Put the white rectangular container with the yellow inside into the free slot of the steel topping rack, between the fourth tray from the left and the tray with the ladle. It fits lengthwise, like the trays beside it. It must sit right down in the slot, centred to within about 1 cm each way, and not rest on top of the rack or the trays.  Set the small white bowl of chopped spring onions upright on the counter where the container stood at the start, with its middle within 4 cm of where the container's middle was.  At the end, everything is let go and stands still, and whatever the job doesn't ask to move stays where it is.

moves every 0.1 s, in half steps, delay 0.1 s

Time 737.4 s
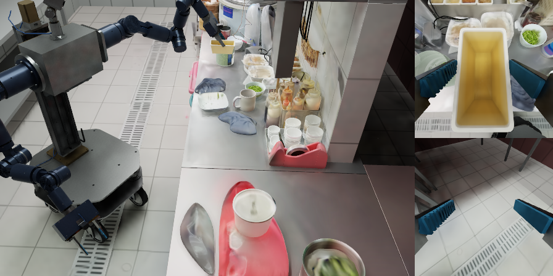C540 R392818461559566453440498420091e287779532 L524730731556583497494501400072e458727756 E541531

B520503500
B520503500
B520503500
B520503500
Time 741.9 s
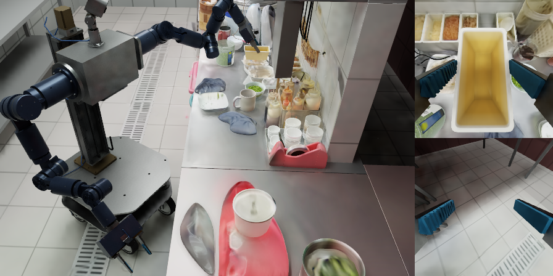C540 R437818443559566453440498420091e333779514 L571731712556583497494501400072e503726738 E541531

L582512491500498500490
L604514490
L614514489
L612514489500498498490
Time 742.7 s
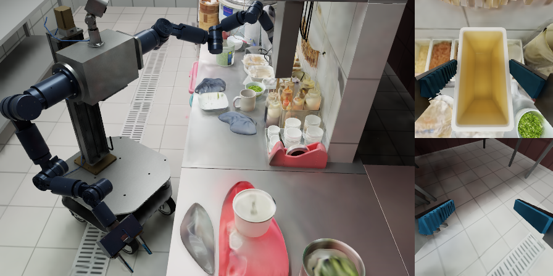C540 R438818443559566454440498420091e333779514 L608738709556583499496501400072e512715729 E541531

L544526487
L536530488
L523536493
L513536495
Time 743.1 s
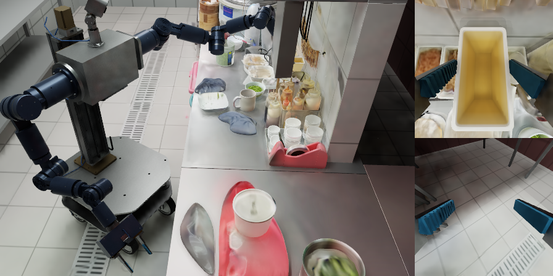C540 R438818443559566453440498420091e333779514 L617745706556583498496501400072e514714723 E541531

L506540499
L502540500
L500522500
L500504500
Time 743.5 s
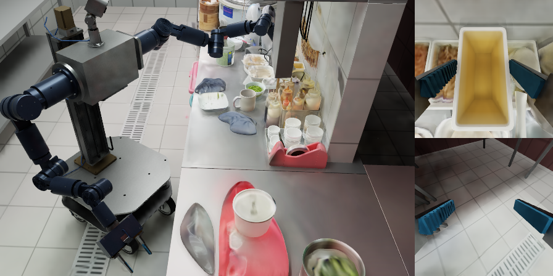C540 R438818443559566453440498420091e333779514 L618753706556583499496501400072e514717723 E541531

hold
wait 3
L502508498
L504514496
L504514496
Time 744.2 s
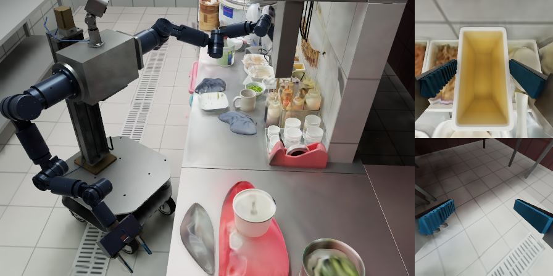C540 R438818443559566453440498420091e333779514 L619754705556583498495501400072e514718722 E541531

L504514498
L502512498
L502508498
L502508500
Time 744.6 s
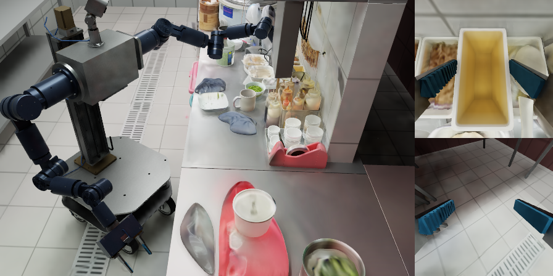C540 R438818443559566453440498420091e333779514 L620757705556583498495501400072e514719722 E541531

L500508500
L500506500
hold
hold
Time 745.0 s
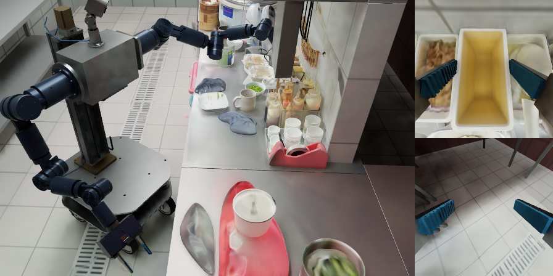C540 R438818443559566453440498420091e333779514 L620758705556583499495501400072e514720722 E541531

hold
L500498500500498500514
L500498500500498500512
hold
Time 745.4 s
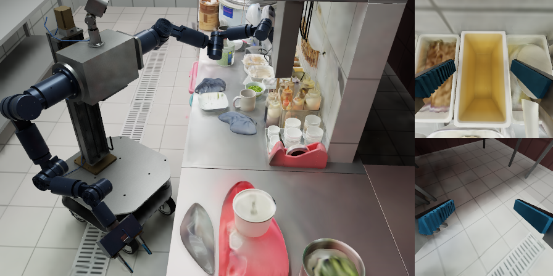C540 R438818443559566453440498420091e333779514 L620758705556583499496501400082e514719722 E541531

hold
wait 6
L500482500
L500464500
L486446500
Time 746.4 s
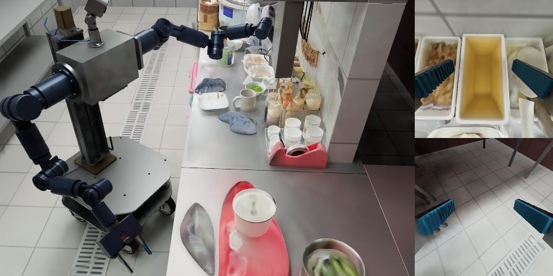C540 R438818443559566453440498420091e333779514 L620756705556583499497501400083e514719722 E541531

L472438501
L445434492
L419428485
L400454473
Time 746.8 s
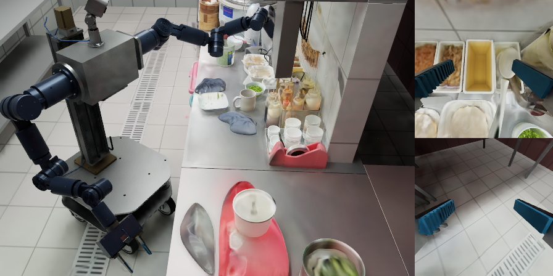C540 R437818443559566453440498420091e333779514 L611742702556583498496501400083e513717724 E541531

L392480462
L388494461
L386502459
L388506457
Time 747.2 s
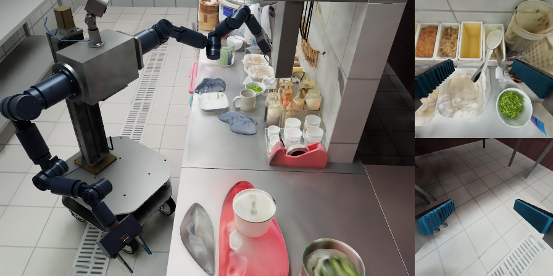C540 R438818443559566453440498420091e333779514 L587737695556583499497501400083e510724728 E541531

L388508459
L413512468491488509493
L440516477480472516493
L459514485476464517489e507492489
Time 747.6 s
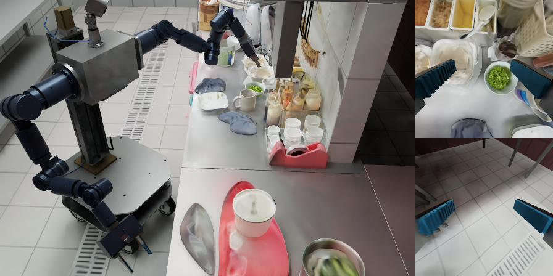C540 R438818443559566454440498420091e333779514 L566739688553585499505495400078e509730725 E541531

L467514486475462521490e506486501
L471518489475462521487
L473518491473460521490
L475520491473460521488e498504500
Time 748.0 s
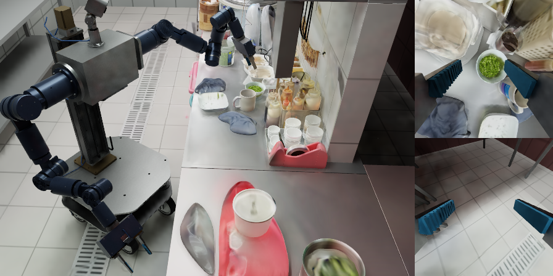C540 R438818443559566453440498420091e333779514 L559743685540591495536479409060e510730721 E541531

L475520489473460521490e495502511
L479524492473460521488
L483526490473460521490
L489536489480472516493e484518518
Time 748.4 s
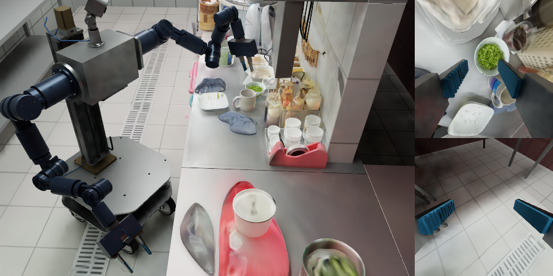C540 R437818443559566453440498420091e333779514 L555748683528595486566470431042e509733720 E541531

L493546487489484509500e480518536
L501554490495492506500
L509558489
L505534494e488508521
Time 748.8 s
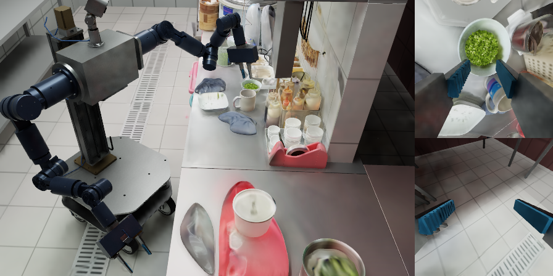C540 R437818443559566453440498420091e333779514 L554758680523595481576470442037e506737723 E541531

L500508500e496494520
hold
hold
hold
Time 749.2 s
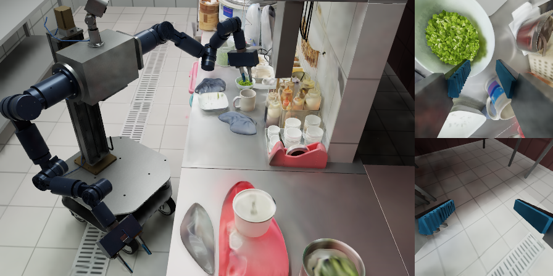C540 R437818443559566453440498420091e333779514 L554761679522596481576470442037e504739725 E541531

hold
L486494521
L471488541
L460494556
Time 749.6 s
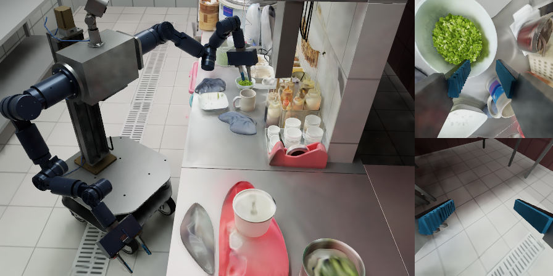C540 R437818443559566453440498420091e332779514 L552760681523595480576470442037e503739727 E541531

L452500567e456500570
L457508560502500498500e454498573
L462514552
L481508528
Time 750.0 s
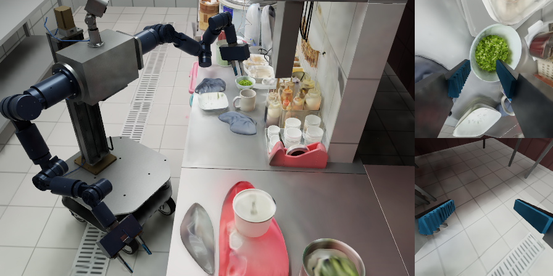C540 R438818443559566453440498420091e333779514 L543761695524595482576470442037e495740738 E541531

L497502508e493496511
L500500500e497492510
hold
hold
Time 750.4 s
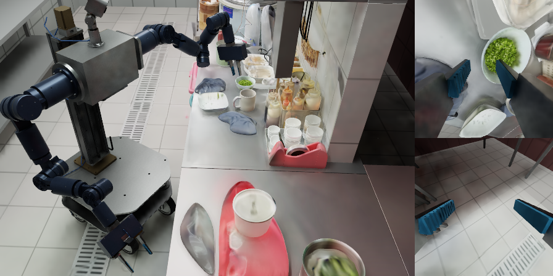C540 R438818443559566454440498420091e333779514 L541762698523595482576470442037e492742741 E541531

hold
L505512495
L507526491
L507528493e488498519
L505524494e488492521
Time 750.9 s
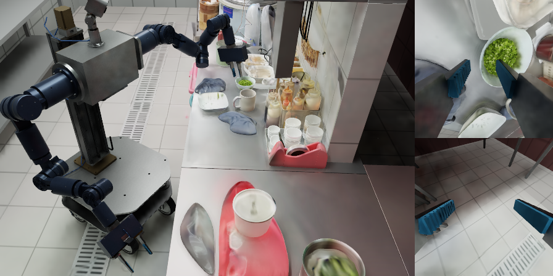C540 R438818443559566454440498420091e333779514 L543765696524595481576470442037e491743741 E541531

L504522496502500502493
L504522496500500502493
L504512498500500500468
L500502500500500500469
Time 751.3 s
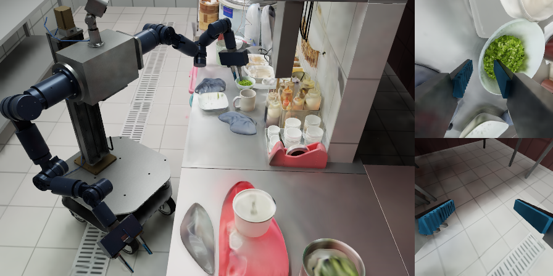C540 R438818443559566454440498420091e333779514 L544769696523596482576471442021e490743743 E541531

L500498500500500500488
hold
hold
hold
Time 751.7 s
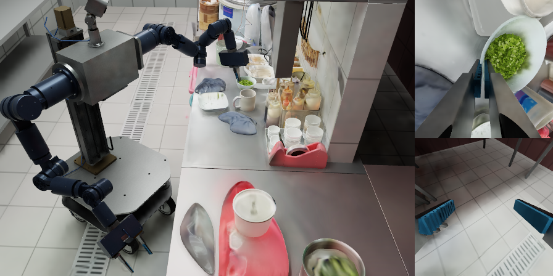C540 R438818443559566454440498420091e333779514 L544769695524595482576470442004e490743743 E541531

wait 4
L500486500
L500474500
L496454500
L492440501
L463454510e499468522
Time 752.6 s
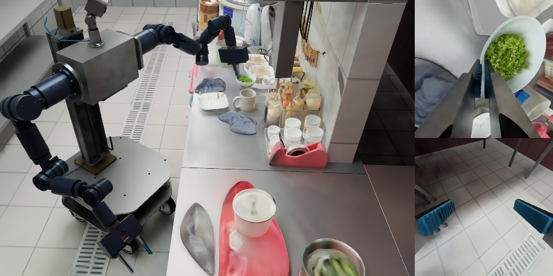C540 R438818443559566454440498420091e333779514 L543763695522596482576471442004e492739744 E541531

L432470516e478488530
L438488549
L455500578
L466502587e453526521
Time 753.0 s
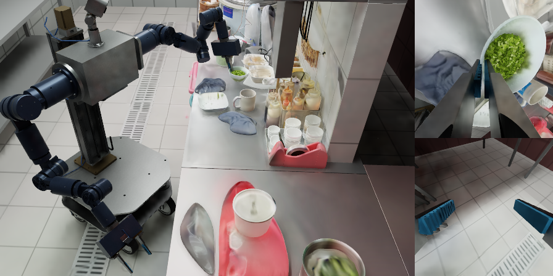C540 R437818443559566453440498420091e333779514 L532757703524595482575470441004e489738747 E541531

L476500588e453514527
L470502589
L466500589
L457502578
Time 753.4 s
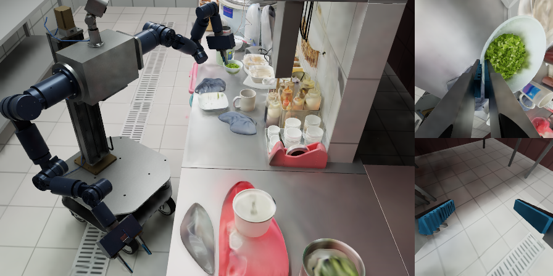C540 R437818443559566453440498420091e333779514 L526757722524596482575470441004e479743751 E541531

L448502569e431498543
L443510558e425504538
L440516556
L458532536
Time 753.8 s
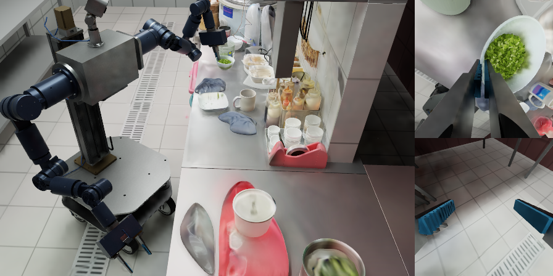C540 R437817443559566453440498420091e333779514 L514758736524596482576470442004e466745757 E541531

L476546519e431522506
L489536509e436508513
L496526504
L498520502
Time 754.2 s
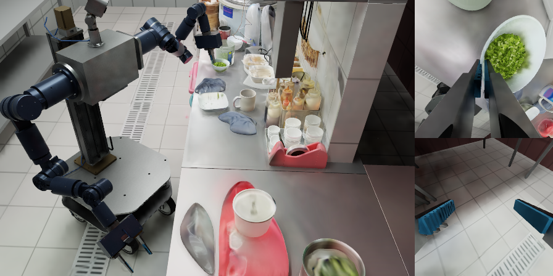C540 R438817443559566454440498420091e333779514 L509766741523596482576471442004e454748759 E541531

L500518500e462490514
L500510500e468486516
hold
hold
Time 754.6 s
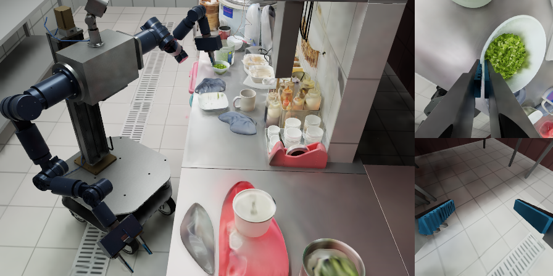C540 R438817443559566454440498420091e333779514 L510769741523596482576471442004e449748760 E541531

hold
L500498500500500500527
L500500500500500500527
L500500500500500500514
hold
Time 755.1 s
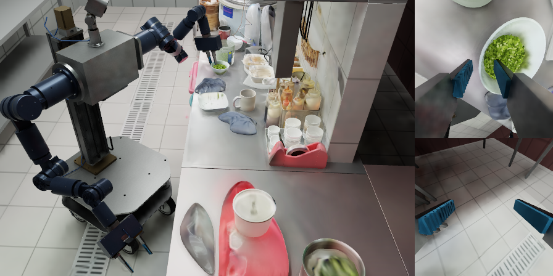C540 R438817443559566454440498420091e333779514 L509769741523596482576471442030e449748760 E541531

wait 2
L496482502
L491466505
L493458507e501464524
L495454506e497454528
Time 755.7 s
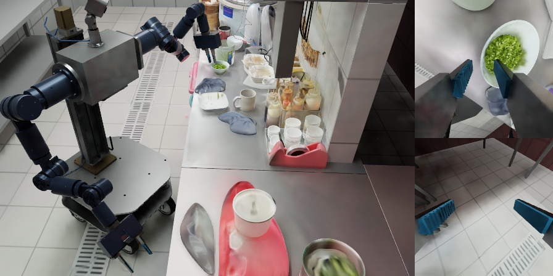C540 R438817443559566454440498420091e333779514 L508765742523596482576471442030e451745762 E541531

L496442504
L498432502
L500438500
L500448498e514454518
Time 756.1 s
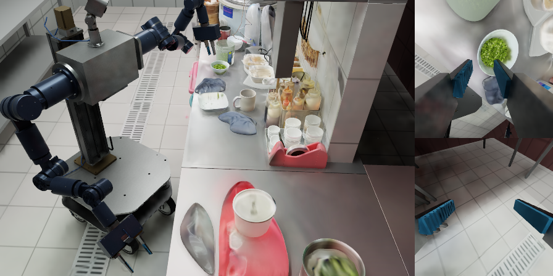C540 R438817443559566454440498420091e333779514 L507752742523596482576471443030e455736766 E541531

L500472498e494468515
L500494500
hold
hold
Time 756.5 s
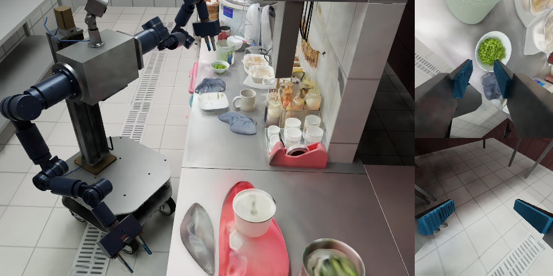C540 R438817443559566453440498420091e333779514 L507747742523596482576471442030e457731768 E541531

hold
hold
hold
hold
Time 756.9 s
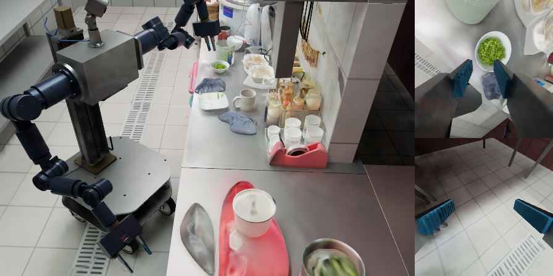C540 R438817443559566453440498420091e333779514 L507747742523596482576471442030e457731768 E541531

hold
hold
hold
hold
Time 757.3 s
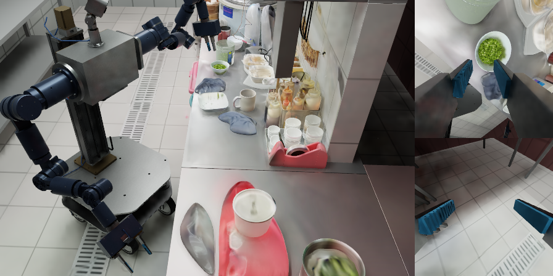C540 R438817443559566453440498420091e333779514 L507747742523596482576471442030e457731768 E541531

hold
hold
hold
hold
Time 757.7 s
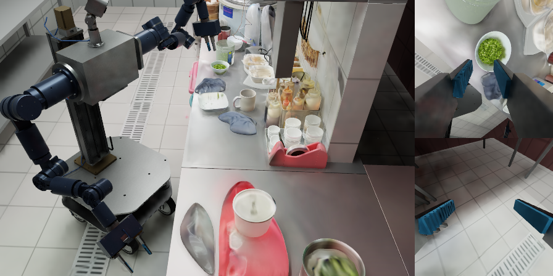C540 R438817443559566453440498420091e333779514 L507747742523596482576471442030e457731768 E541531

done
